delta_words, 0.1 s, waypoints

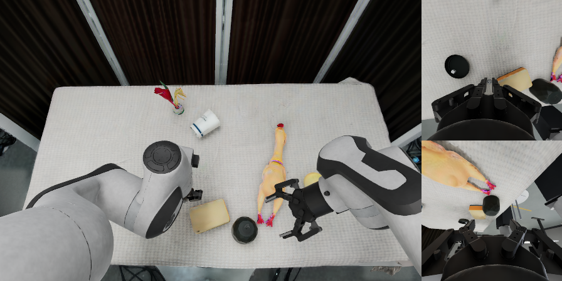R 167 752 115, -67 71 -23, 32 0 -95, 85. L -88 800 178, 0 100 0, 99 0 -17, 13. Camera 885, 0 91 41, 100 0 0

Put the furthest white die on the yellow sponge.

R right 0 cw 1 open 1 L right 21 up 2 near 10 tipaway 0 close 13
